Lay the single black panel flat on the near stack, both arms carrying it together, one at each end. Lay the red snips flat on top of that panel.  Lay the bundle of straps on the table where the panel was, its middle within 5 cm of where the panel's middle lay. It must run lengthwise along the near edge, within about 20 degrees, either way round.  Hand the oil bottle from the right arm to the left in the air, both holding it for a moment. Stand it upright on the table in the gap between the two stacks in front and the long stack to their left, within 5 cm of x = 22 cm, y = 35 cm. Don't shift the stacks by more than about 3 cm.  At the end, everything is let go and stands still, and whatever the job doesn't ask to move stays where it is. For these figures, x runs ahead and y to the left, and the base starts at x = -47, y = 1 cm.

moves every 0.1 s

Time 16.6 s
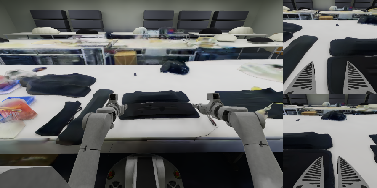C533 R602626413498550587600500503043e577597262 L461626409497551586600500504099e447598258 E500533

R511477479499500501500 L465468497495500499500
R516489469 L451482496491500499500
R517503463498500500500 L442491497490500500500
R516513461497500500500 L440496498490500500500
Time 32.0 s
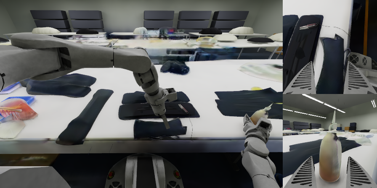C533 R689634384569512571571500430104e575597263 L537622369534592521520515403103e439509323 E500533

R500501500500500500460
R500501500500500500460
R500501500500500500470
R500501499500500500490
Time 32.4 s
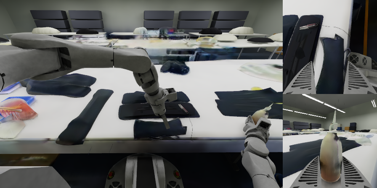C533 R689634384569512571571500430064e575597263 L537622369534592521520515403103e439509323 E500533

R500501499500500500491
R500501500500500500492
hold
hold
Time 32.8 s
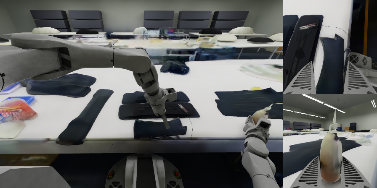C533 R689634384569512571571500430064e575597262 L537622369534592521520515403103e438509323 E500533

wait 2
R497492498 L498498502500499499500
R495484497500498500490 L496496504500498497500
R490470494500497500490 L493492510500497493500
R485462492500496500490 L490491513500496490500
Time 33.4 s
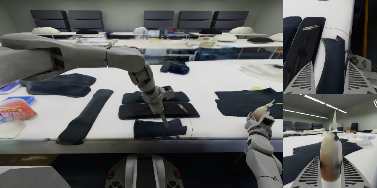C533 R686624383567512573574500433063e574599256 L535619371540589522523514404103e432509322 E500533

R474460494500494500490 L486489516501495489500
R466464496499492500490 L485489516501494488500
R452474503499488500490 L484488517502493488500
R443484508500485500490 L484489516502493488500
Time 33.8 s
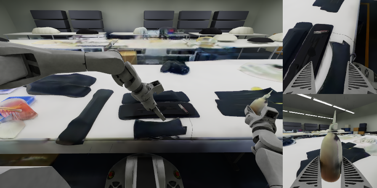C533 R671610384556511582582500443063e573600244 L529613377552581528533511406103e417512316 E500533

R438495511500484500490 L484489517502494488500
R436500513499484500490 L483489517502494488500
R436501514499484500490 L484488517502493488500
R436500514500484500490 L484489516503493488500
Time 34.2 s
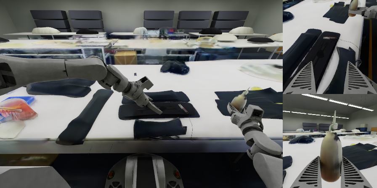C533 R644610390536512593593500464063e572599236 L524607384562570535542508410103e406516308 E500533

R436500514500484500490 L484489516503493489500
R436498514500484500490 L483489516503493489500
R436497515500484499490 L484489516504493488500
R436497515500484499490 L483490515504493488500
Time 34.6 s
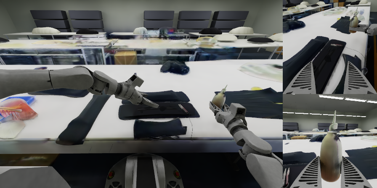C533 R618610396514512598599500486063e573599233 L518602390569556545552505414103e398520301 E500533

R437497515500484500490e501500502 L483490515504493489500
R436497515501484500490e501501506 L484489516505493489500
R436496517501484500490 L484489516505493490500
R438496517501484499490 L484490515505493490500
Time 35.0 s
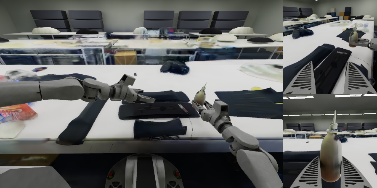C533 R591610402490512599599501510063e574599235 L513596396573542555559502420103e393525295 E500533

R438496517501484499490 L485492514505494491500
R438496517501485499490 L486495512504494493500
R438495517501485499490 L489497509502495496500
R438494518501484499490 L492498507502497497500
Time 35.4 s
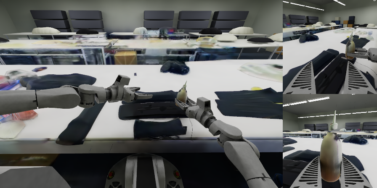C533 R564610407468512594595501532063e576599243 L509592400572532561565500424103e392527292 E500533

R439494518501484499490 L496499504
R439494518501484499490 L496502503
R441494518501485499490 L497502502
R443494518501486499490 L497502502
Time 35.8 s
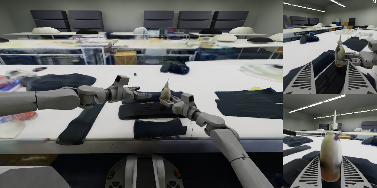C533 R538610413447513584585501553063e576598256 L508592400572531562565499424103e392528292 E500533

R451493516501488500490 L498502502
R460493514501490500490 L498502502
R472494510502492500490 L498501501
R480494507502495499490
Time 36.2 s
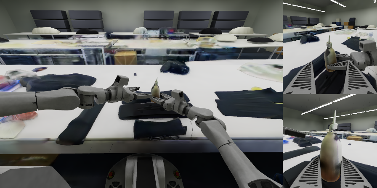C533 R523609417436512576577500564063e574597266 L508593400572531562565500424103e392528292 E500533

R490496504
R495497502
hold
R498500500
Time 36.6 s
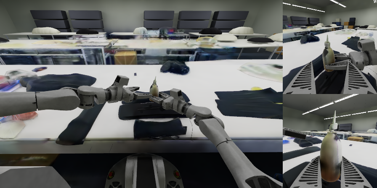C533 R521609418436512576576499565063e574596268 L508593400572531562565500424103e392528292 E500533

hold
R498499499
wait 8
L506502506
L512505511
L522506515
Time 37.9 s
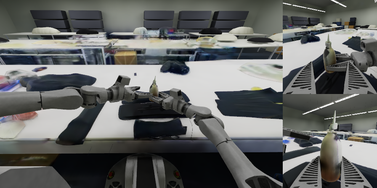C533 R521608418436512576576499565063e574596268 L510594404572531563566500425103e394530295 E500533

L527508519
L528507519
L527506517
L526504516
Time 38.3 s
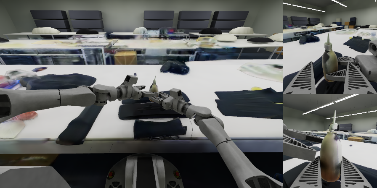C533 R521608418436512576576499565063e574596268 L519597412572531563566500425103e402533304 E500533

L525503516
L521501513
L517500509
L511499504
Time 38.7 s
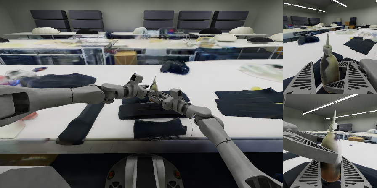C533 R521608418436512576576499565063e574596268 L525598417572531563566500425103e408535309 E500533

L506498501
L503499500
L502499499
L503499498
L503499498
L503499499
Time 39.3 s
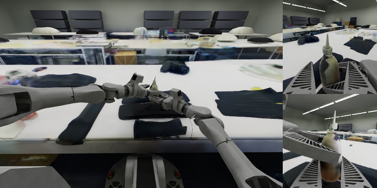C533 R521608418436512576576499565063e574596268 L526598418572531562566500425103e409535309 E500533

L502499499
hold
hold
hold
L500500500500500500460
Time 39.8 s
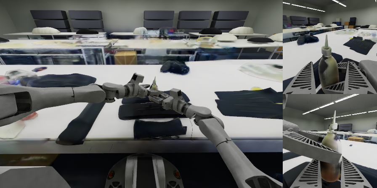C533 R521608418436512576576499565063e574596267 L526597418572531562565500424094e409535309 E500533

L500500500500500500460
L500500500500500500468
L501500498500500500491
L502500498499500500494
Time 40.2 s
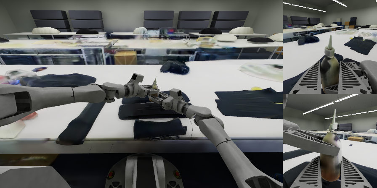C533 R521609418436512576576499565063e574596267 L526597418571531563566500425058e409535309 E500533

L502501498499501500495
L502501498500501500495
L502500498500500500505
L502500498
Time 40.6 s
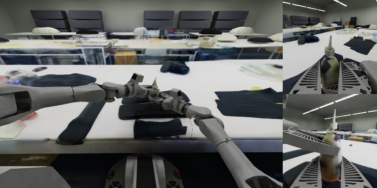C533 R521609418436512576576499565063e574596267 L526597418571531563566500425058e409534309 E500533

L502500498
L502500498
L502500498
L502500498
L502500498
L502500498
L502500498
L502500498
L502500498
L502500498
L502500498
R500500501500500501538 L502500498
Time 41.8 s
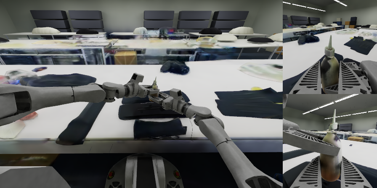C533 R521609418436512576576499565069e574596267 L526597418571531563566500425058e409534309 E500533

R500500501500500501538 L502500498
R500500500500500500524 L500501500
R500498500500500500505 L499501501
L499501501
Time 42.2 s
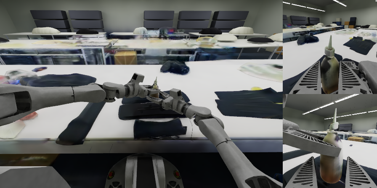C533 R521609418436512576576499565098e574596267 L527597417572531562566500424058e409534309 E500533

L499501501
L499501501
R506500494 L498501501
R511499488 L498501501
R520499475
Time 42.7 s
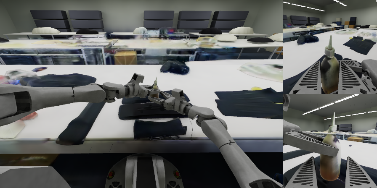C533 R524607415436511576576499565098e576597264 L526597417572531562566500425058e409535309 E500533

R526499467
R529501463 L490500500500496500500
R530501463498500499500 L480501499500493500500
R532501467497503498500 L464502496500487499500
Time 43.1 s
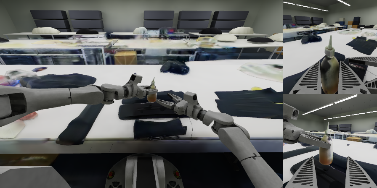C533 R538605402437512577577499564098e583597252 L520598418566531568572500430058e406535306 E500533

R534501470497505498500 L450502495500481499500
R537501473496507498500 L443503493500479500500
R539501476495508498500 L441503493500478500500
R539499478495508498500 L441503493499478500500e482509476
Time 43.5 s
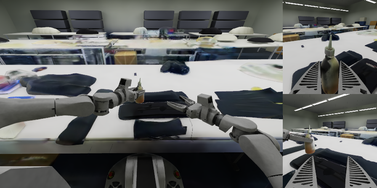C533 R554603393446518582583500555098e588596239 L497598416542530586590500456058e398536298 E500533

R539499478495508497500 L442503492499479499500e486511478
R536500479495508497500 L442512488498479500500
R533500480495507498500 L442508490499478500500
R524500485496505499500 L444502492500478500500
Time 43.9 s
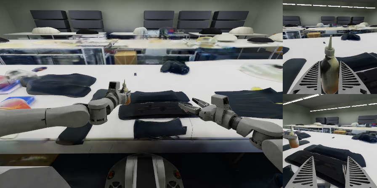C533 R569601386455524586589500546098e591594231 L472600413512531594599500487058e394541291 E500533

R516501490497504500500 L444503492500478499500
R508501495 L445504493500479499500
R502502497 L447506493500480500500e510589441
L457538484496483501500e521599439
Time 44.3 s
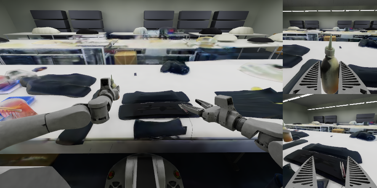C533 R572601384457526587590501544098e591594229 L454592415490525596599499511058e395552284 E500533

L447561480493481500500e527591443
L450576480492485500500e525569452
L480580482492494499500e519541469
L497550493496499499500
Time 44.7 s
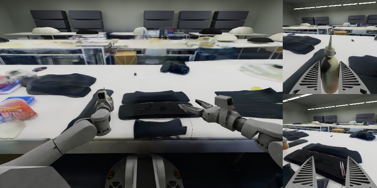C533 R572602384458526587590501544098e591594229 L440615410475531592597500526058e403575270 E500533

L497530500
L499519500e511515490
L500513500e512516488
L503512497
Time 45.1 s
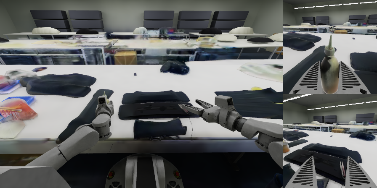C533 R572602384458526587590501544098e591594228 L439622410475531592597500526058e406579267 E500533

L501506498
L500503499
L500503499
L500503499
L500503499
L500503499
L500502500
L500502500
L500502499
L500502499
L500502500
L500502500
L500502499500500500540
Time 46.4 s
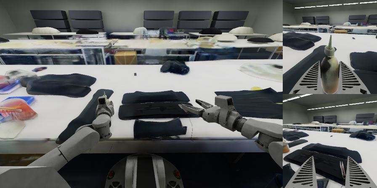C533 R572602384458526587590501544098e591594228 L439622410475531592597500526065e407580266 E500533

L500502499500500500540
L501500500500500500526
L501498501500500500507
L501498501
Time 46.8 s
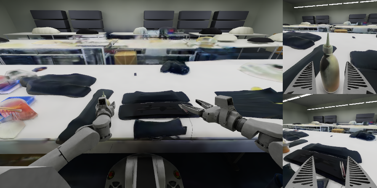C533 R572602384458526587590501544098e591594228 L439623410475532592597500526098e407580266 E500533

L500498501
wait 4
L502498493
L504498485
L506499475
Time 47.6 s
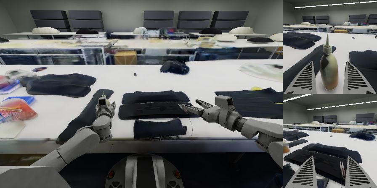C533 R572602384458526587590501544098e591594228 L441622406475532592596499526098e407581264 E500533

L506498470e503512469
L506496468e506515463
L513504464
L511500465
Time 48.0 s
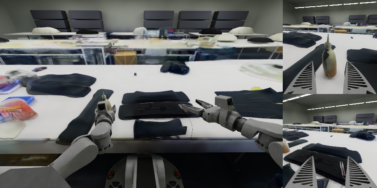C533 R572602384458526587590501544098e591594228 L444620394475531592596499526098e408584253 E500533

L507494467e506508465
L504495474e511511466
L507503478
L503502489
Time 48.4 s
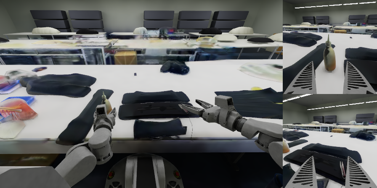C533 R572602384458526587590501544098e591594228 L447618385476532592597499526098e410587243 E500533

L500501496e504503492
L498500499e504503494
hold
hold
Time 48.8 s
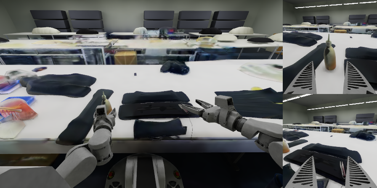C533 R572602384458526587590501544098e591594228 L446618385475532592596499526098e411587242 E500533

hold
hold
hold
hold
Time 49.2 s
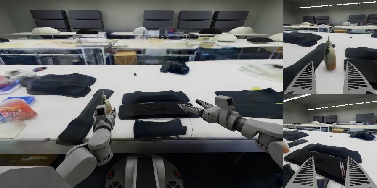C533 R572602384458526587590501544098e591594228 L446618385475532592596500526098e411587242 E500533

hold
hold
hold
hold
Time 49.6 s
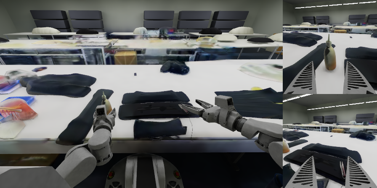C533 R572602384458526587590501544098e591594228 L446618385475532592597500526098e411587242 E500533

hold
hold
hold
